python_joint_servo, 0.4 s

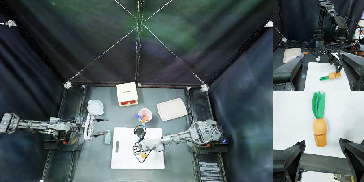R joints 10 17 3 -1 69 88, -88 -50 95, 2 0 -100, 24 -97 1, 62. L joints 1 -51 69 -3 -24 -4, 15 165 304, 4 -100 9, -99 -3 13, 62. Camera -165 8 1134, 44 -1 -90, 2 -100 2
right.servo_j([0.177, 0.298, 0.057, -0.015, 1.205, 1.534])
right.gripper.move(0.062)
left.servo_j([0.024, -0.898, 1.210, -0.052, -0.419, -0.066])
left.gripper.move(0.062)

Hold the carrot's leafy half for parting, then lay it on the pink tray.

right.servo_j([0.172, 0.347, 0.093, -0.017, 1.119, 1.491])
left.servo_j([-0.042, -0.843, 1.157, -0.111, -0.320, -0.079])
